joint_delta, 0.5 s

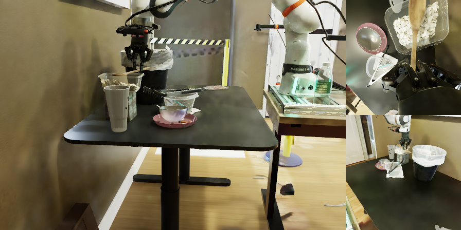R joints 10 40 4 -82 -2 126 117, 725 164 219, 6 2 -100, 97 -25 6, 33. Camera 328 1552 388, 16 -95 -27, -99 -17 0

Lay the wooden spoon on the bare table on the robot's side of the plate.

R502519498512496508498500
